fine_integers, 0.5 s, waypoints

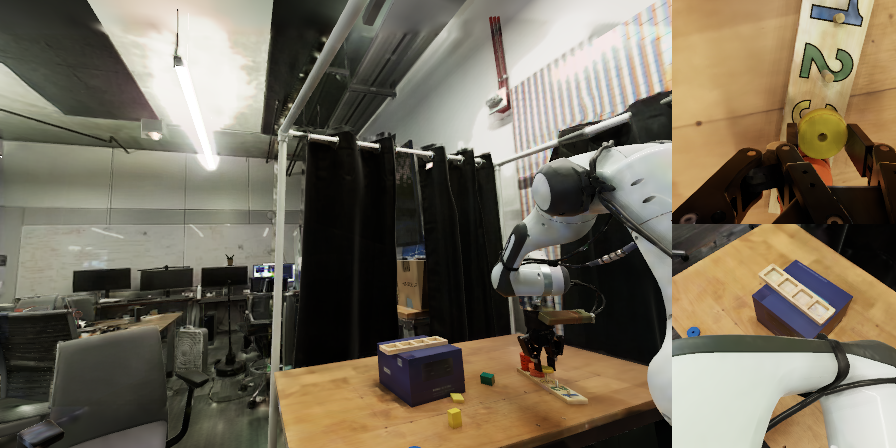R 473 -390 53, 0 1 -100, 32 95 1, 36. Camera -67 520 395, 90 -41 14, -41 -91 -4
47318,-39001,5309,-5042,-30957,-110,3598

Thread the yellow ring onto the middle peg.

47481,-39043,4393,-4824,-31038,32,1
